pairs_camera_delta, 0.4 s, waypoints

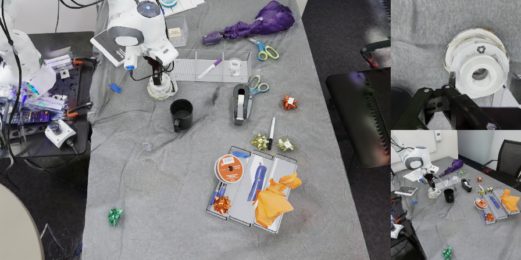R -137 -202 1317, 0 46 89, 1 -89 46, 68. Camera 1161, 0 -46 -89

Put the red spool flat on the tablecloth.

position x=+19 y=+2 z=-78 rotation rx=+5.1 ry=+15.1 rz=+11.6 grip=-6
